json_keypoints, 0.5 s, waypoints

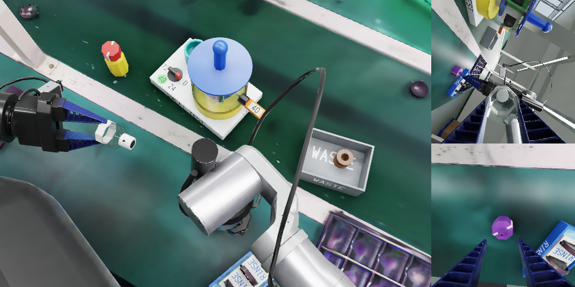R 260 18 59, 0 8 -100, 41 -91 -7, 51. L 200 260 183, 72 -68 -15, 43 26 86, 42. Camera 188 -68 869, 21 24 -95, 75 -66 0
{"right": {"points": [259.8, 8.7, 178.6, 245.3, 50.3, 61.4, 274.4, -14.6, 56.4]}, "left": {"points": [114.5, 341.5, 201.6, 213.8, 267.9, 210.2, 187.0, 251.6, 156.6]}}

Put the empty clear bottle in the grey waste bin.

{"right": {"points": [223.6, 54.8, 268.7, 168.8, 97.7, 161.4, 247.8, 62.3, 143.3]}, "left": {"points": [145.7, 274.6, 142.1, 201.4, 166.0, 153.2, 187.6, 165.5, 105.2]}}
